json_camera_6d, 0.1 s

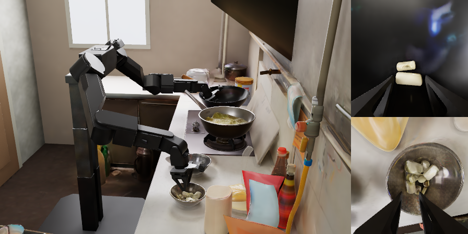R 39 285 1502, 16 95 28, -39 32 -87, 35. L 262 -66 2381, 53 75 41, 22 34 -91, 68. Camera 830, 0 -94 -34
{"right": {"position": [0.039, 0.285, 1.502], "rotation": [0.908, -0.033, -0.418, -0.387, 0.317, -0.866], "gripper": 0.035}, "left": {"position": [0.262, -0.066, 2.381], "rotation": [0.819, -0.574, -0.013, 0.223, 0.339, -0.914], "gripper": 0.068}}

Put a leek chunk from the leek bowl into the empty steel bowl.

{"right": {"position": [0.041, 0.291, 1.503], "rotation": [0.910, -0.034, -0.414, -0.383, 0.318, -0.867], "gripper": 0.035}, "left": {"position": [0.262, -0.066, 2.381], "rotation": [0.819, -0.573, -0.013, 0.223, 0.339, -0.914], "gripper": 0.069}}
